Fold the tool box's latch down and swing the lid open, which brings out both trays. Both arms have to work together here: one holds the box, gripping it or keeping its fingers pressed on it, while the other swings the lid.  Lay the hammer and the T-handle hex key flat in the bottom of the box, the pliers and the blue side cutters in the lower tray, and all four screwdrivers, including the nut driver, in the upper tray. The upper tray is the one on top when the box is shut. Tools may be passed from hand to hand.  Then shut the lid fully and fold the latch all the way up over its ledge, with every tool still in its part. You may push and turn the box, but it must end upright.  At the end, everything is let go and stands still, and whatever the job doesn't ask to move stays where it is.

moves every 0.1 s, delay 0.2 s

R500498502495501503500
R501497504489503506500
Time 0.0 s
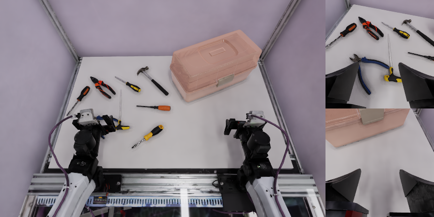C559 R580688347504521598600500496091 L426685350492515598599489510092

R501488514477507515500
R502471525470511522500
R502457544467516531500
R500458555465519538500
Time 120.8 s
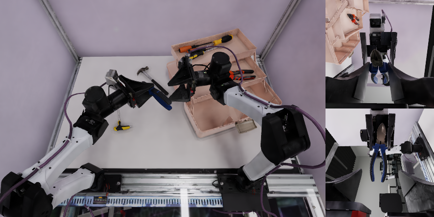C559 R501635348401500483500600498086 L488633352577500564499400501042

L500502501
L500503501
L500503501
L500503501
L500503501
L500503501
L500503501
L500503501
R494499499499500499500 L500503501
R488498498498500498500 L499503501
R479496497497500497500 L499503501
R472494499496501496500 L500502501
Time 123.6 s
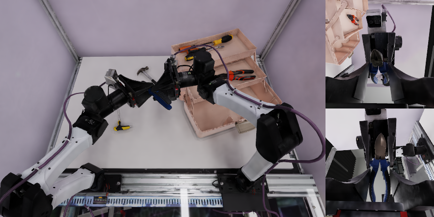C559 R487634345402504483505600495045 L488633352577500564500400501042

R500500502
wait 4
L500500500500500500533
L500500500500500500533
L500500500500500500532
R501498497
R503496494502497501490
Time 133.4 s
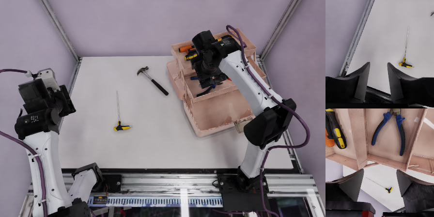C559 R529654380507586551545543422077 L404650345474562574594500534041

R418502483511459496500
R417514486508460497500
R414527486505461497500
R416536484504462497474
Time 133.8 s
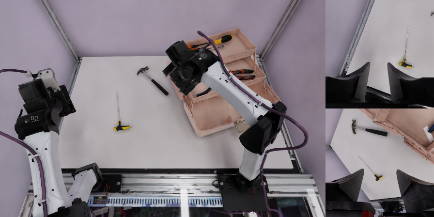C559 R503657373489581558574546451077 L404650345474562574594500534041

R417536482505464498474
R419534480507466500480
R420532479509469500500
R421531477512472500500
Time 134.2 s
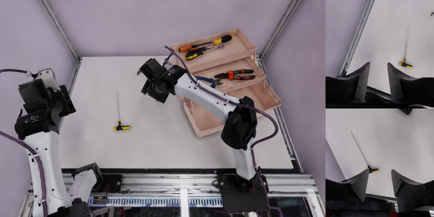C559 R478677368476583551590539479052 L404650345474562574594500534041

R422530476515475500500
R429517477519482501500
R437503481523488502500
R452484491523495504500
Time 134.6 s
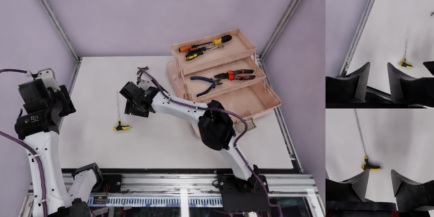C559 R457699357468582547594533506052 L404650345474562574594500534041

R463472500521499505500
R478466510516502506500
R487465514512503506500
R494468515508503505500
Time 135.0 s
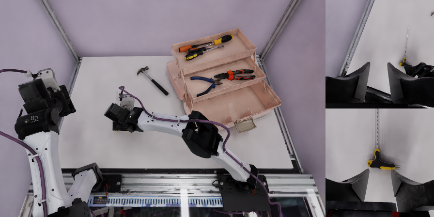C559 R445703349464575556593530519052 L404650345474562574594500534041

R496471513506502504500
R496472511505501504500
R496472510505501504500
R496474509504501504500
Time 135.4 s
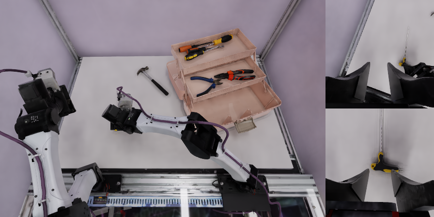C559 R444702351465572559593531518052 L404650345474562574594500534041

R498479507503501503500
R500484505
R502489503
R502491501
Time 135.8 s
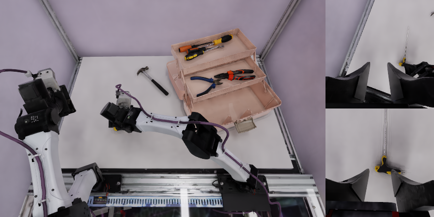C559 R443698353463569562593532519052 L404650345474562574594500534041

R501491500
R501492498
R500492498
R500493498
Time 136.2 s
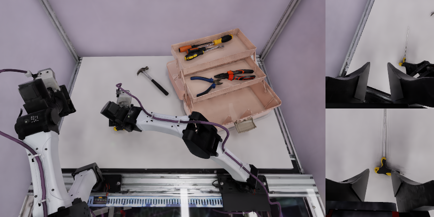C559 R443698354464569562593532519052 L404650345474562574594500534041

R500496498
hold
R500503498
R500503499
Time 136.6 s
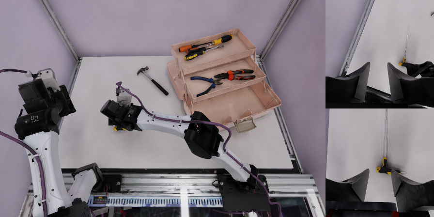C559 R443695353463568563592533519052 L404650345474562574594500534041

R499502499
R499502499
R499502499
R499502499
R499502499
R499502499
R499502499
R497508503
R495514506
R491524511
R489537515499501499500
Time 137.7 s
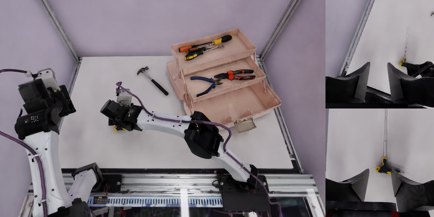C559 R443694354462568563592533519052 L404650345474562574594500534041

R491548516
R495554514498501497500
R499548510498501497500
R497537508
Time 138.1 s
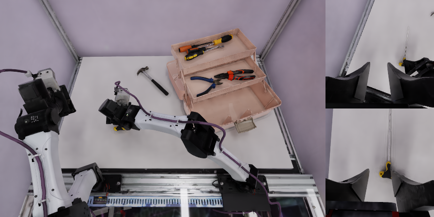C559 R440700357463568563592534518052 L404650345474562574594500534041

R497531506
R498531504
R499533504
R500534503
